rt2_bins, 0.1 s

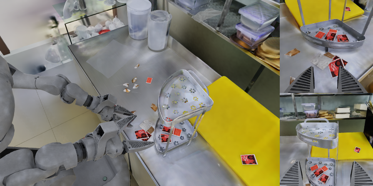R 330 -258 318, 92 0 -38, -2 -100 -3, 119. L 378 -71 89, 63 -45 -63, -57 -82 1, 59. Camera 126 -553 983, 34 53 -78, 84 -54 0

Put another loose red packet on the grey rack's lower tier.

0 128 128 128 128 128 128 3 126 150 123 129 127 123 128
